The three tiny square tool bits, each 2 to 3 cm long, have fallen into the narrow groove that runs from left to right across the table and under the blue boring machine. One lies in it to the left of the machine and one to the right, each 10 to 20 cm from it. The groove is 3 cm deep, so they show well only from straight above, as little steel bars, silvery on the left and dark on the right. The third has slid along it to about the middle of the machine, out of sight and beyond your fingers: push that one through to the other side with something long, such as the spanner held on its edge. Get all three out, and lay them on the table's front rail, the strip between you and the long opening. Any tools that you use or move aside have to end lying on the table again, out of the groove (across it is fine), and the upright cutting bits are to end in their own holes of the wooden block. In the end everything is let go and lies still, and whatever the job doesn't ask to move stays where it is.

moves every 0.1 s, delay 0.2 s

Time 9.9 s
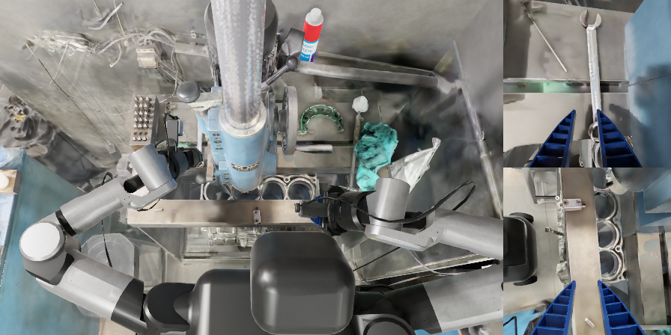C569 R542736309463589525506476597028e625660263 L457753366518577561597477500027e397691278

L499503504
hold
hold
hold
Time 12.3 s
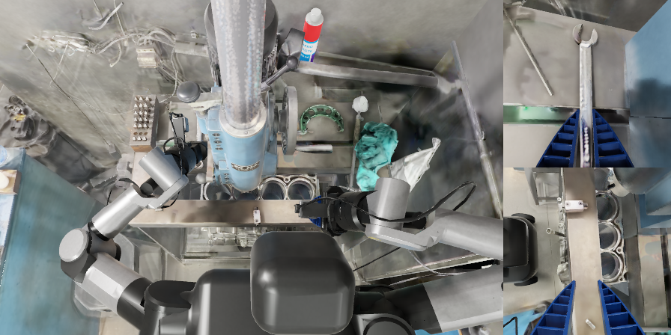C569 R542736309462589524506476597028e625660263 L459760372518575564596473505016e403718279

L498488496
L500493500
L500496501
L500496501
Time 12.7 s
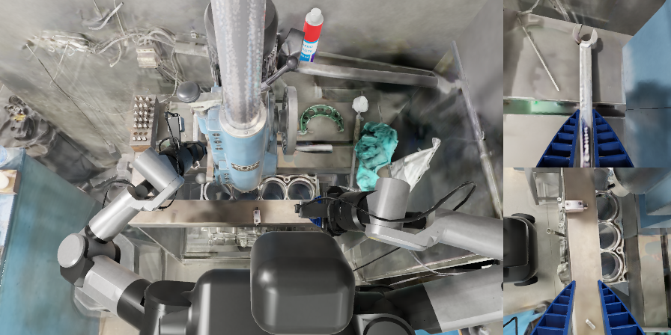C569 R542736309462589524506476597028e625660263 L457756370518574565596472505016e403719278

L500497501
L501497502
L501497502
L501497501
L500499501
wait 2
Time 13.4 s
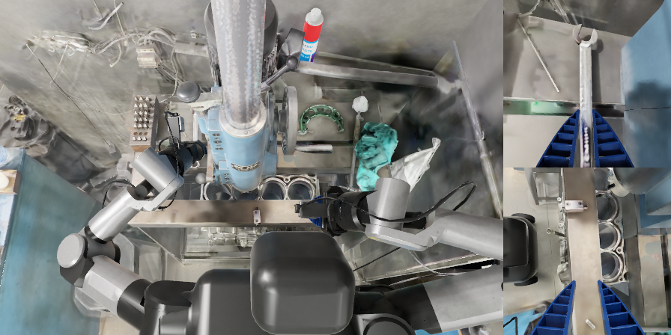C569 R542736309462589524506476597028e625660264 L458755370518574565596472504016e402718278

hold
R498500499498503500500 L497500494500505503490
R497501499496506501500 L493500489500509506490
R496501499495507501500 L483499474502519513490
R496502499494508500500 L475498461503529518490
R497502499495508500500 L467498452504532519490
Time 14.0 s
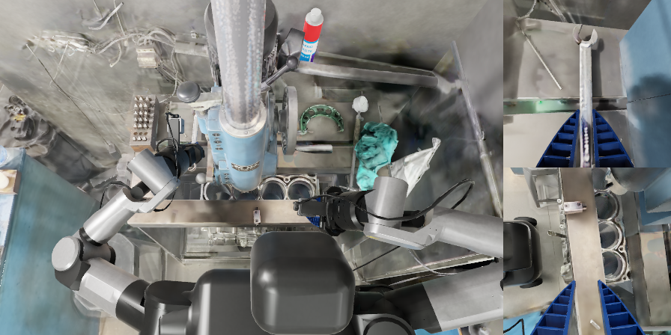C569 R540737308463590522516483597028e624659266 L454754363523575563597487480016e396709269

R497501499495507500500 L465496448506532519490e475443437
R498501500497503500500 L466497445509532518490e486467429
L469496442511535517490
L471494439515538517490e507532416
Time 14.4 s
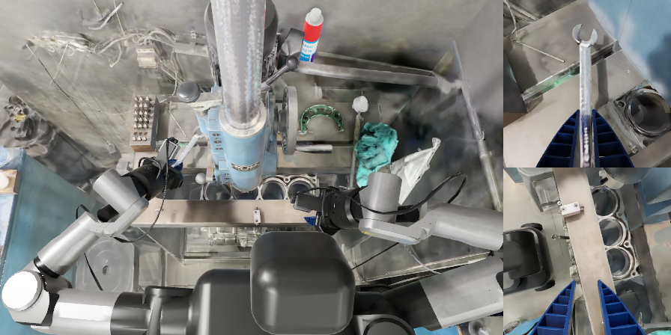C569 R539737308465591520523488597028e622658268 L443752347531575559581511443016e388699250

L472491435520541517490e518543413
L481489434526543516490e528548414
L489487432530545516490e537549419
L506487436536545514490e545553427
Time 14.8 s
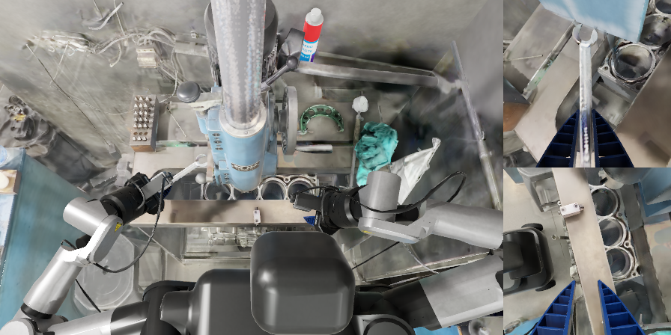C569 R539737308465591519523488597028e622658269 L438751330543571555549533419016e390706229

L522488440540544511490e551555437
L543490450543541507490e556559450
L560491461544537503490e559560463
L574493475541529499490e559558477
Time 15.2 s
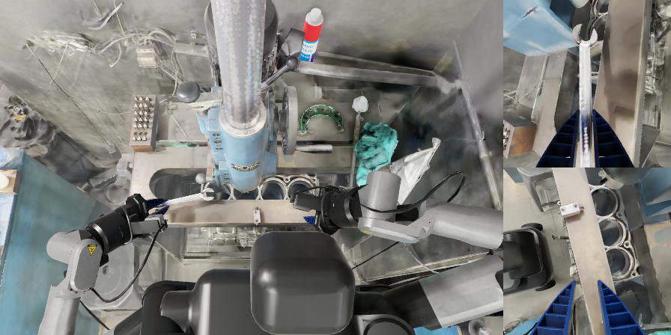C569 R539737308465591520523488597028e622658269 L442749315559559555508564423016e402722213

L581494488536522496490e556552490
L576496499524513494490e545541501
L566498505517508494490
L564497508515506495490
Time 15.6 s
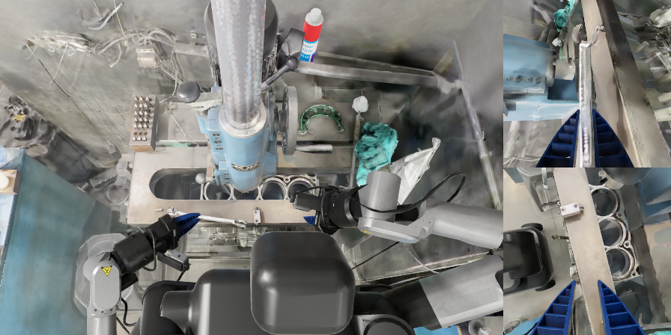C569 R539737308465591520523488597028e622658269 L473748310578529556491593465016e423741207

L564496510513504495490
L561494511510501495490
L558493512507500496490
L543493509504500497490e506508510
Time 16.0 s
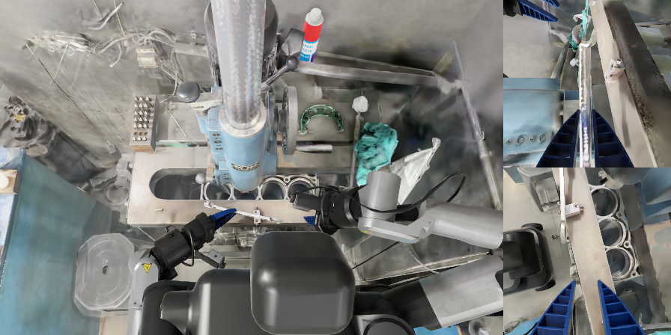C569 R539737308465591520523488597028e622658269 L497748315580516557494598482016e435750210

L528492505502500498490e493502508
L514497500
L506497499
L502498499
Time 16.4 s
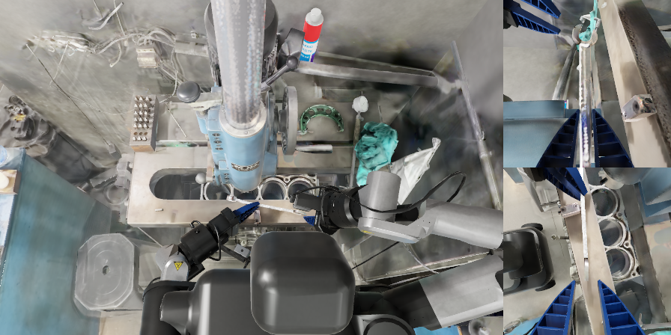C569 R539737308465591520523488597028e622658269 L507746317580513558495599484016e438753213

L502499499
L502499499
L501498499
hold
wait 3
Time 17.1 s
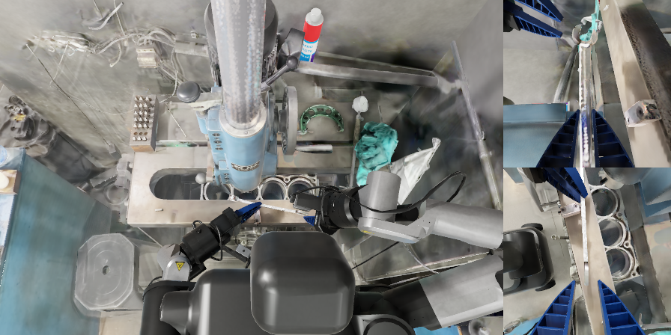C569 R539737308465591520523488597028e622658269 L507746317581513558496599484016e438753213

R499506501500500500494
R497512501500500501494
R496515499499500501494
R496516499
R498511499
R499507498
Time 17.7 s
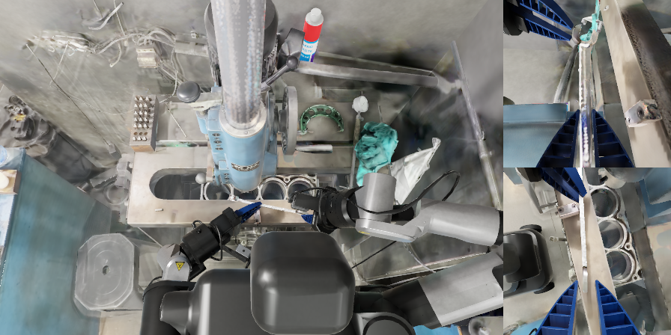C569 R538743309464591520523488597020e621659271 L507746317581513558496599484016e438753213

R499503500500500500480
R500502499499500500480
R500500499499500500493
R500500499500501500495
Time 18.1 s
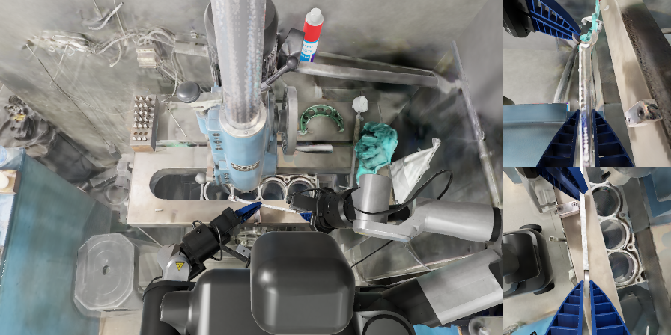C569 R538744309464591519523488597006e621659272 L507746317581513558496599484016e438753213

R500500499500501500495
R500500500500500500495
hold
hold
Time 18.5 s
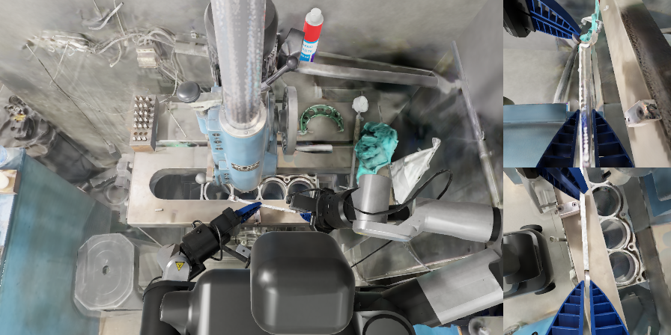C569 R537744309464591519523489597006e621659273 L507746317581513558496599484016e438753213

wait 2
L500500500500500500527
L500500500500500500526
L500501500500500500520
hold
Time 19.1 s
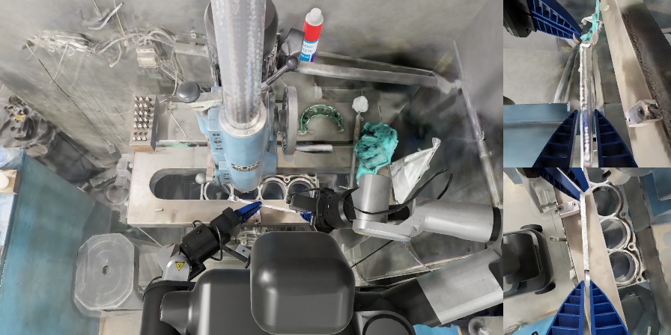C569 R538744309464591519523489597006e621659273 L507745317581512558496599485039e438753213

hold
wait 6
R507499499 L494499494
R515498498499499500495 L488498487
R525498498498498499495 L468499484496498501500
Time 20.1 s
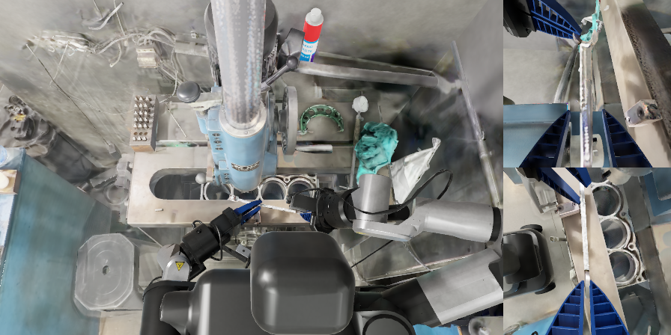C569 R538744309463591519523488597006e622660270 L506745316581512558496599485040e436751211

R531498501498498500495 L452500484492496502500e468470475
R542499505497497500495 L442502489488495503491e464468481
R552500507496496500495 L439503493486495503491
R552500518496496501495 L438502499484492503489
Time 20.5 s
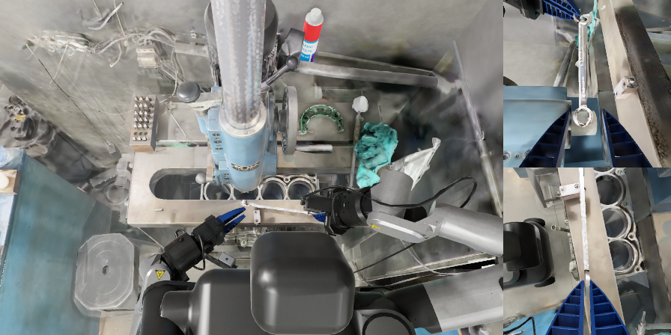C569 R554743309463592513514492599006e627663261 L486745309578521559496596471035e426740204

R547500526496496501495 L437503502481489502494
R539501539496496501495 L447502507480487500492
R531502547496495500495 L455502511479485498495
R522503552497497500495 L461501515478483497493
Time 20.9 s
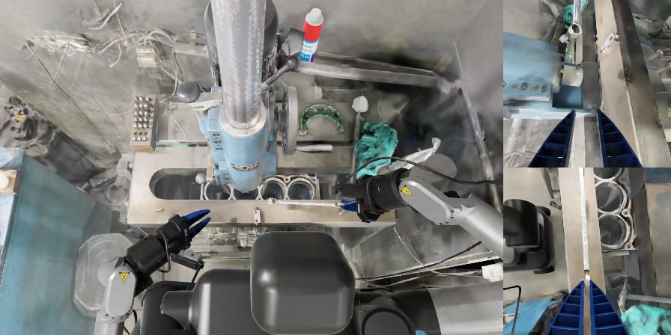C569 R570743319461592506506496600006e628665260 L465746311569536562503585447025e414730202

R516504554498498500495 L463502518476480497495
R509505556 L467501521475478495493e466471527
R503505558 L469501524474477494495e466471536
R500505557 L475499528477477494493
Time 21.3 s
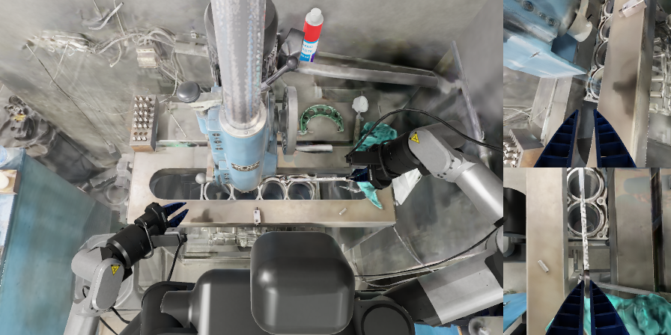C569 R577744341461592502501498600006e620666278 L450747317554555564529559424017e401718210

R499505556500500499495 L480499530479477494495
R499509547 L490500538480474492500
R496513539500501499495 L496501546480470490500
R498514527 L507501555482466489500e492425584
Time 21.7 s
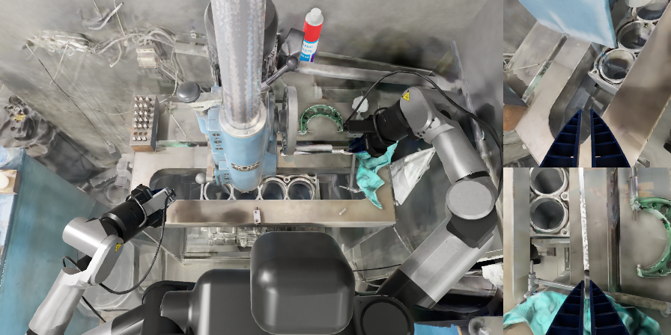C569 R577746363462593502500498600006e604673296 L441748330538571559563526427010e390704229

R496512519 L512501562484462489500e504453592
R498507509 L514501566484459489495e516511594
R498502503 L515499576484454488495e532540605
L520496570486459489493e537536597
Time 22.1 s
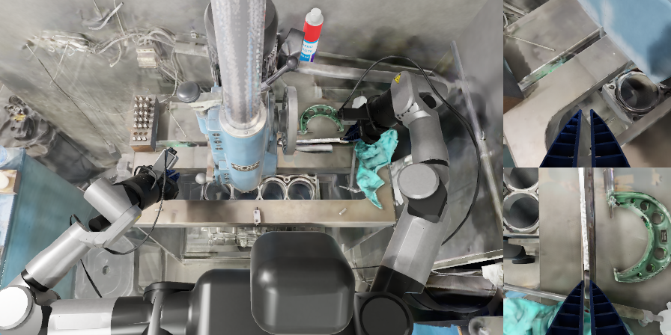C569 R577751372464593502501498600006e591681306 L443751348525580555591500459004e390696259

L526493559489468492500e538521584
R498500499 L523490537495483496500e527505553
R498500499 L513490514
L500499502
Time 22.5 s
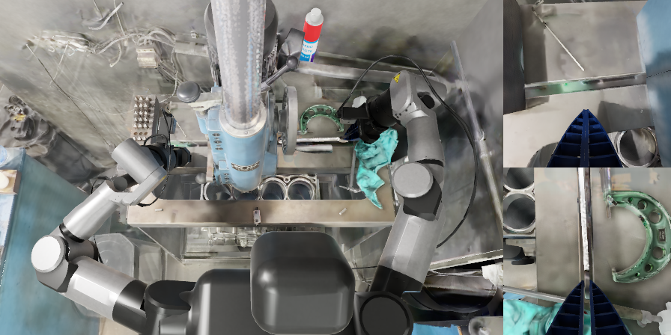C569 R576751372463593502501498600006e589682307 L450750365514584552599488492000e397703277

hold
L500498501
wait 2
R500507500500501499495
R500514500
R501519499499500498495
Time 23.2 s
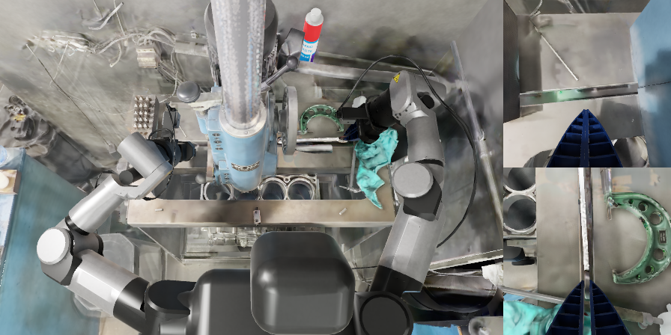C569 R576752372463593502502498600006e590683307 L450750365514584552599488492000e399703280

R502521500499500497495
R498519501500500497495
R496516500500500497495
R484508499
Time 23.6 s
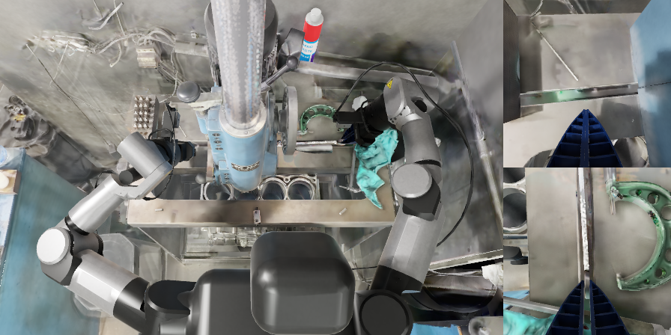C569 R575759372466594502502498600006e590684307 L449750365514584552599488492000e399703280

R474503499500500498495
R467500500500499497495
R467500499
R465500500500499498495
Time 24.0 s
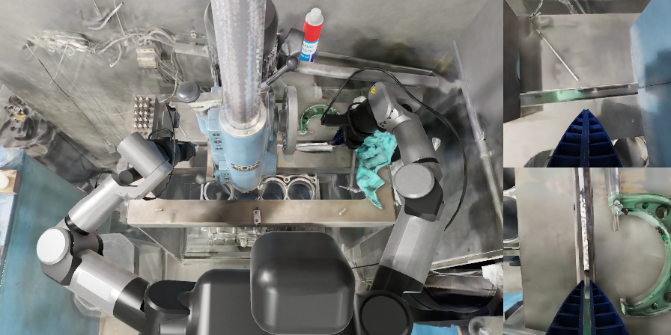C569 R564761372468595502503499600006e589682307 L449750365514584552599488492000e399703280

R466500500
R465500500501499498495
R465500500501499497495e479493504
R471500500e480495504
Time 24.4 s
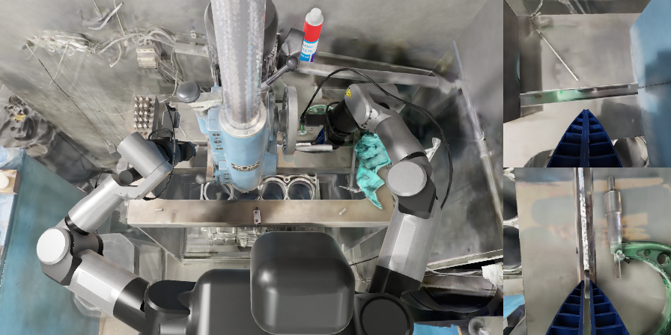C569 R552761372470595502503499600006e585681308 L449750365514584552599488492000e399703280

R479501501
R491501501500500504514
R497501501500500509500
R502502502500501517500
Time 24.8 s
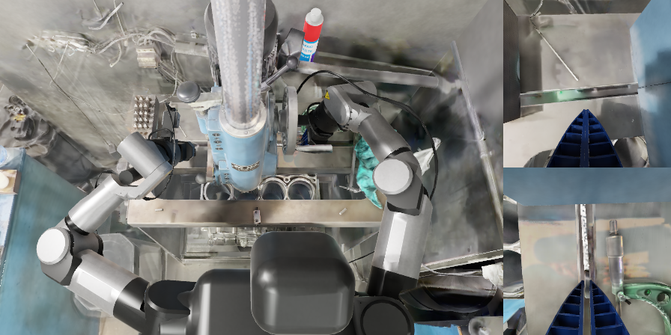C569 R542761372467594501501499600013e582681309 L450750365514584552599488492000e399703280

R501503501500501524491
R505504501500502526490
R504505500500501526495
R503505501499501520500
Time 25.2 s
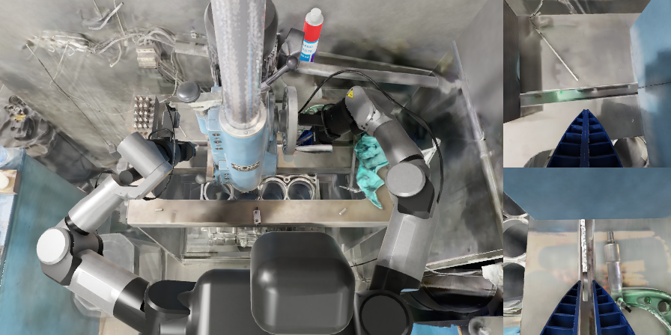C569 R541761372440580502500498600008e586688308 L450750365514584552599488492000e399703280

R502506501499502514500
R499504501500502507492e489515501
R502504500499501501492
R501502500500500500495
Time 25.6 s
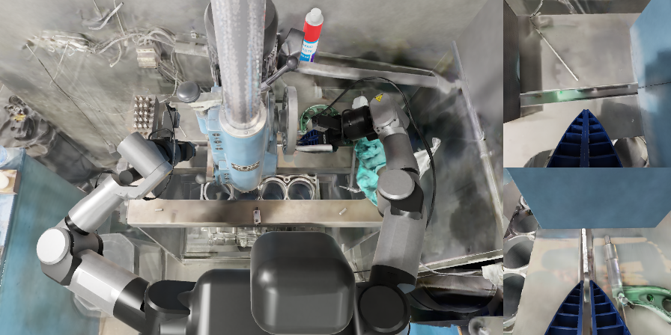C569 R542761372424565503502498600006e585699308 L450750365514584552599488492000e399703280

R501502500500500499495
R500502500499500499495
R499501499499500497495
R498500500500500495495
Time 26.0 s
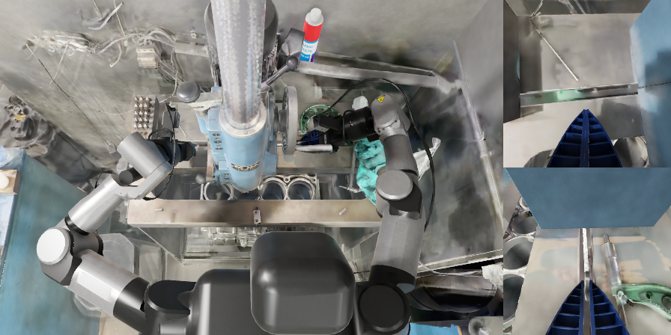C569 R541761372424565503502499600006e586699308 L450750365514584552599488492000e399703280

R489500499500499495495
R481500498500499496495
R475500499
R475500498500499498495
